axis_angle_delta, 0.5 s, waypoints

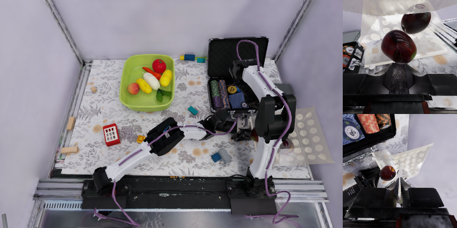R 322 -371 157, -2 -68 -74, -4 -74 68, 6. L 255 -346 18, -17 -98 -10, -98 18 -6, 37. Camera -182 6 950, 51 2 -86, 1 -100 -2

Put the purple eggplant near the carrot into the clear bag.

right position: -0.7 2.5 -1.3; rotation: 0.98 0.19 -0.07 7.1; gripper: 0.0
left position: -0.5 -1.8 2.1; rotation: -0.50 -0.76 0.41 8.1; gripper: 4.0
